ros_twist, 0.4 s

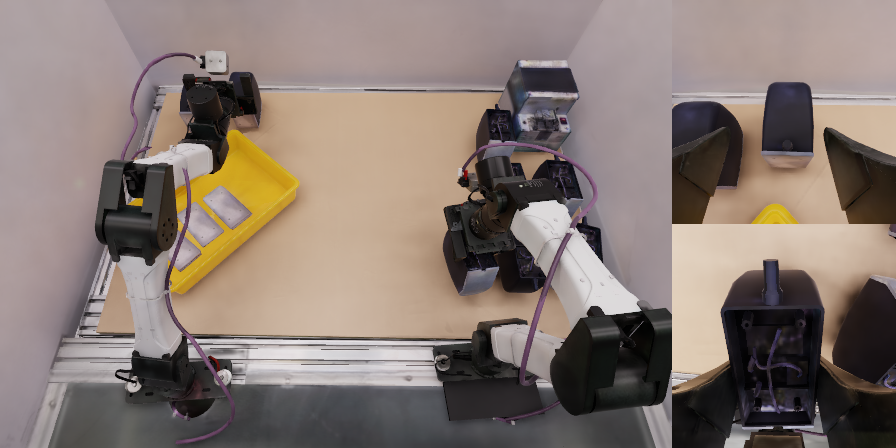R 197 -294 101, 25 2 -97, 10 -100 0, 62. L 634 211 161, 100 -6 -8, -6 -100 0, 87. Camera -117 -5 842, 47 -2 -88, -6 -100 -1

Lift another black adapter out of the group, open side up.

right_twist: {linear: {x: 0.015, y: 0.219, z: 0.051}, angular: {x: 0.08, y: -0.20, z: -0.55}}
right_gripper: {position: 0.040}
left_twist: {linear: {x: -0.215, y: 0.035, z: -0.039}, angular: {x: 0.03, y: 0.65, z: 0.58}}
left_gripper: {position: 0.082}
